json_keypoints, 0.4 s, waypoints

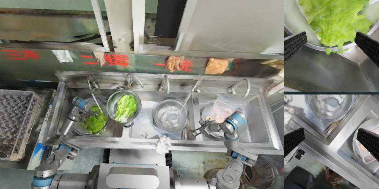R 342 -399 182, 23 6 -97, 61 -79 10, 93. L 422 388 -46, -9 -1 -100, 48 -88 -3, 89. Camera 70 -18 1277, 42 0 -91, 3 -100 2
{"right": {"points": [313.6, -405.9, 298.3, 307.3, -354.9, 176.1, 375.8, -443.7, 187.4]}, "left": {"points": [432.9, 390.0, 73.4, 448.0, 340.5, -47.8, 396.1, 436.1, -44.4]}}

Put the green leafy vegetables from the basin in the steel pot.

{"right": {"points": [313.7, -406.0, 298.3, 307.2, -354.9, 176.1, 375.9, -443.6, 187.4]}, "left": {"points": [391.3, 359.8, -1.5, 422.3, 311.2, -121.0, 349.9, 397.9, -121.6]}}
